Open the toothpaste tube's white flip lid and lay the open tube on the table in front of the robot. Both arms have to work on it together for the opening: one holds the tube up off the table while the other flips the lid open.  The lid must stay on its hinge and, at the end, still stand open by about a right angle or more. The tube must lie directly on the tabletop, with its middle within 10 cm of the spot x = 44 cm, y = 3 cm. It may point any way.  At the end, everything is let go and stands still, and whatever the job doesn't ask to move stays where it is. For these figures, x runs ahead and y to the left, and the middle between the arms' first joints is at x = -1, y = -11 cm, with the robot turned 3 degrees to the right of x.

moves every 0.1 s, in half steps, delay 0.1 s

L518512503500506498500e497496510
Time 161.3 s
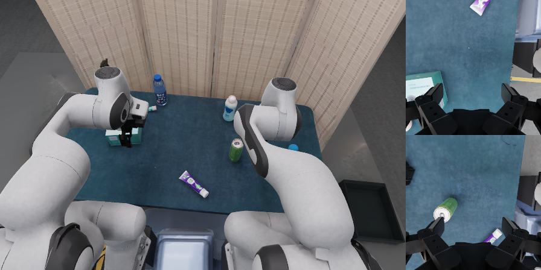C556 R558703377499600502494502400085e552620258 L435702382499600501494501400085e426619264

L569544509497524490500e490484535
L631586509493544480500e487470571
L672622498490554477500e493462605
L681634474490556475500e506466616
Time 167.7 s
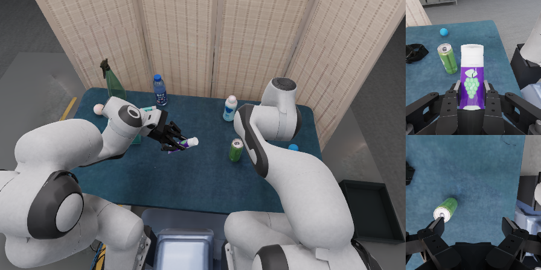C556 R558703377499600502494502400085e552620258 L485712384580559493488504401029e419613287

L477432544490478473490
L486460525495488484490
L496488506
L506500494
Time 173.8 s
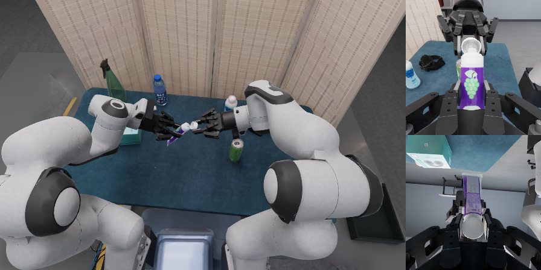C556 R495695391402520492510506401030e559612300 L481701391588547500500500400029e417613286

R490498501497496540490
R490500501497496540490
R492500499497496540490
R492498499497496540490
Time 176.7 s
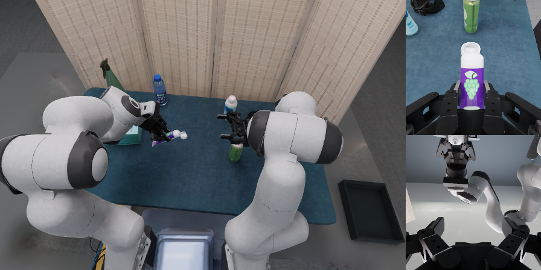C556 R518696394404474489510507401085e557622333 L466733404559580497499497400029e427612310

L489562517498500522490
L489564517500500522490
L491564515500500522490
L497566510499500520490
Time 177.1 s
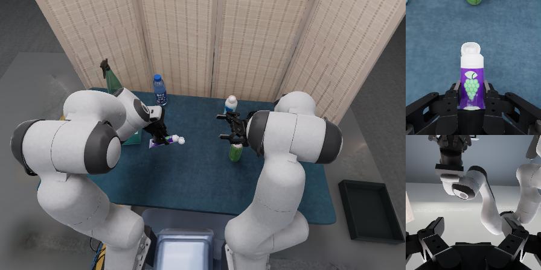C556 R518696394404474488510507401085e557622333 L463747407546589495499495400029e432614320

L499564512499500516490
L497564510499500514490
L501556508501500508490
L504544506
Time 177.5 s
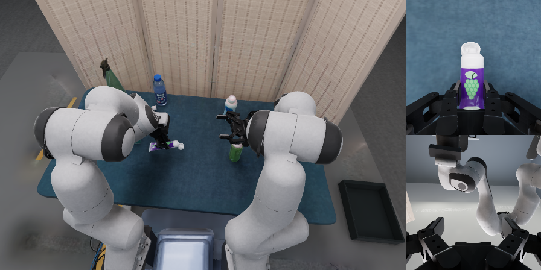C556 R518696394404474488510507401085e557622333 L462758408537593494499494400029e436617329

L506536502
L504532504
L504524506
L502518504
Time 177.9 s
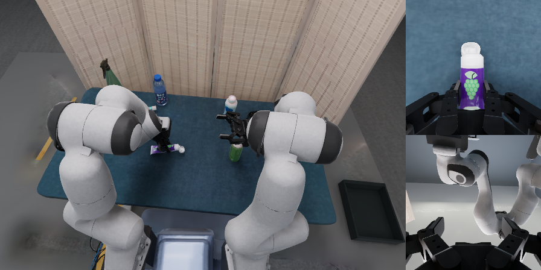C556 R518696394404474489510507401085e557622333 L463766409537593494499494400029e439621336

L502514502
L504512502
L504514502
L502516502
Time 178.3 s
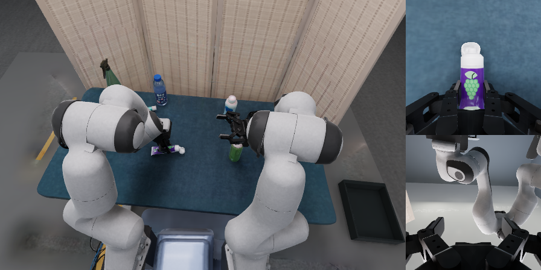C556 R518696394404474489510507401085e557622333 L463769409537593494499494400029e440622338

L502516502
L502508502
L502504502
L502504502
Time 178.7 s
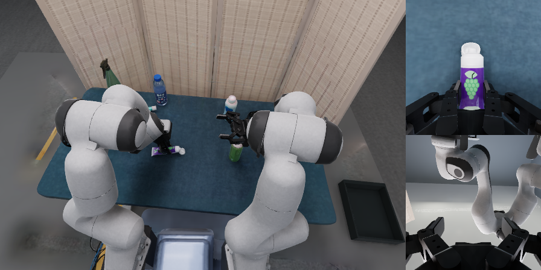C556 R518696394404474489510507401085e557622333 L463771409537593494499494400029e440623339

L502504502
hold
hold
hold
hold
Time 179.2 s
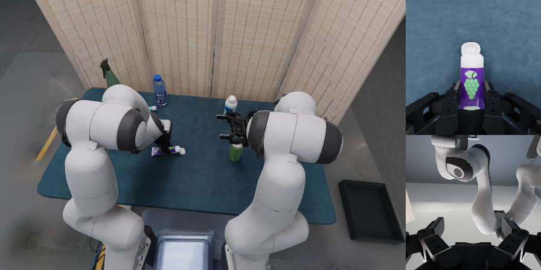C556 R518696394404474489510507401085e557622333 L463771409537593495499495400029e440623340

hold
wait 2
L500500500500500500540
L500498498500500500540
L500498498500500500540
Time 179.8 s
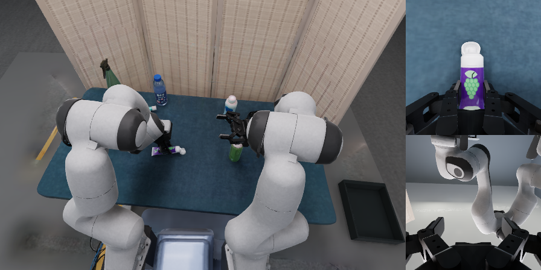C556 R518696394404474489510507401085e557622333 L463771409537593495499495400033e440623340

L500498500500500500540
L500498500500500500539
L500498500500500500531
L500498500500500500522
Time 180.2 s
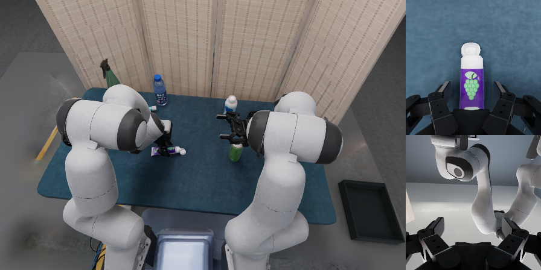C556 R518696394404474489510507401085e557622333 L464771409537593495499495400067e440623340

L500498500500500500514
L482458499500500500505
L466416498
L456388497
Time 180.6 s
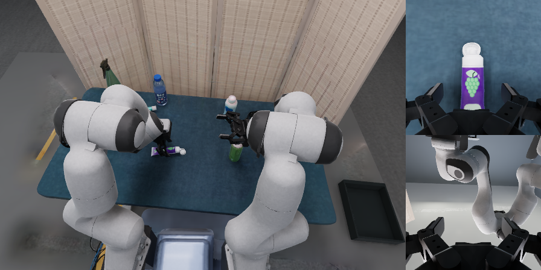C556 R518696394404474489510507401085e557622333 L460763410537593496499495400085e438620334

L457394493
L460410495
L460406497
L476442498
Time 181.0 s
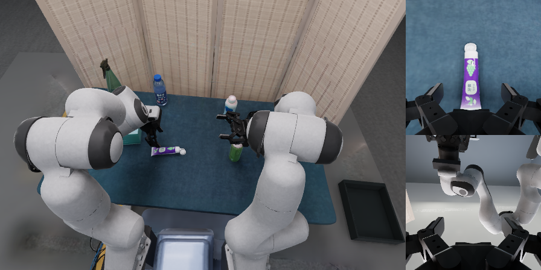C556 R518696394404474489510507401085e557622333 L452742409538593496499495400085e430614319

L492484499
L506516500
L504508502
L500496502
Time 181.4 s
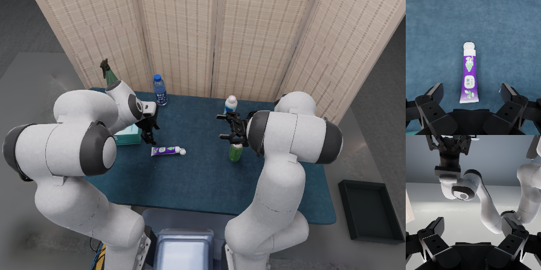C556 R518696394404474489510507401085e557622333 L451740409537593495499495400085e428613315

hold
hold
hold
hold
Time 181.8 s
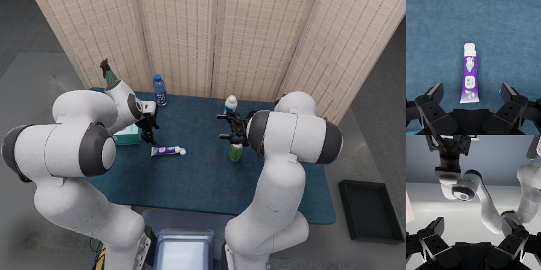C556 R518696394404474489510507401085e557622333 L451740409537593495499495400085e428613315

hold
hold
hold
hold
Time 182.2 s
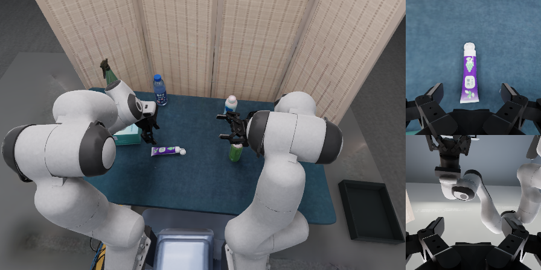C556 R518696394404474489510507401085e557622333 L451740409537593495499495400085e428613315

hold
hold
hold
hold
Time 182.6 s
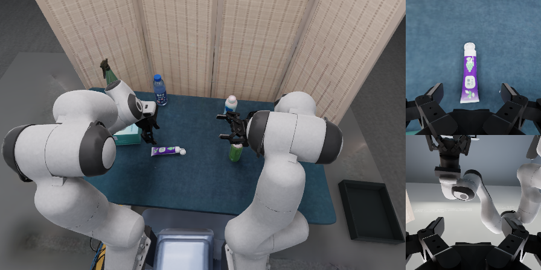C556 R518696394404474489510507401085e557622333 L451740409537593495499495400085e428613315

hold
hold
hold
hold
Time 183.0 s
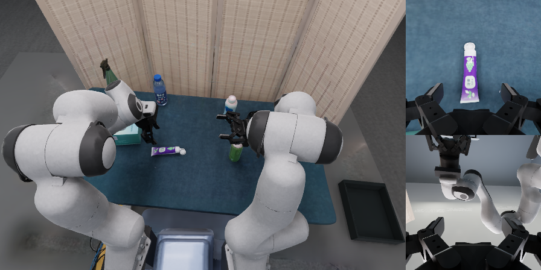C556 R518696394404474489510507401085e557622333 L451740409537593495499495400085e428613315

done
